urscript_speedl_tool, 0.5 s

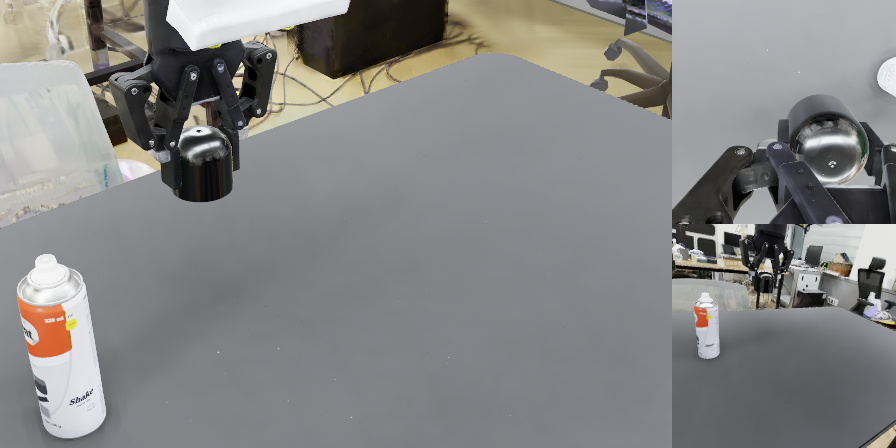R -112 416 738, -2 100 -3, -79 -3 -62, 52. Camera 610, 0 54 84, 100 0 0

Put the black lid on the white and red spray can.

speedl(in_tool([0.007, 0.120, -0.011, 0.00, 0.00, 0.00]), a=5)
rq_move(221)
